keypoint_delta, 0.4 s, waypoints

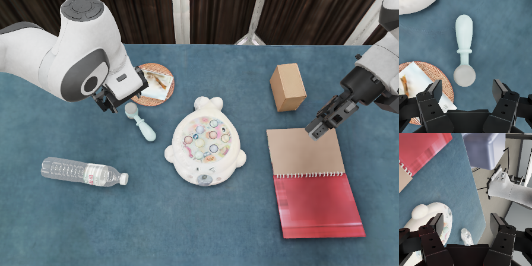R 266 592 240, -63 54 -55, -25 -82 -52, 60. L -187 705 369, 0 100 -1, -78 0 -63, 65. Camera 815, 2 93 37, 100 -2 0

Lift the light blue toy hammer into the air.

R501502500501502502499495498 L499503504497501497503501504
